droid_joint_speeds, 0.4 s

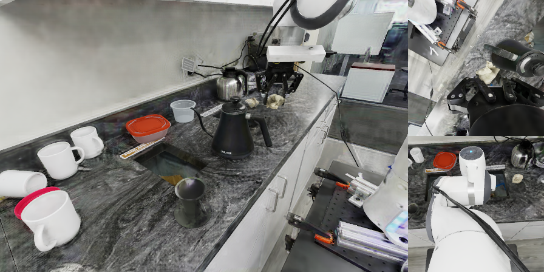R joints -1 -30 -3 -155 -4 128 53, 377 -30 171, 5 -4 -100, 81 59 2, 49. Camera 143 576 401, 58 -65 -50, -76 -65 -4

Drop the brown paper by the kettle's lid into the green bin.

[0.09, 0.02, 0.24, 0.16, 0.13, -0.11, 0.24, 0.89]
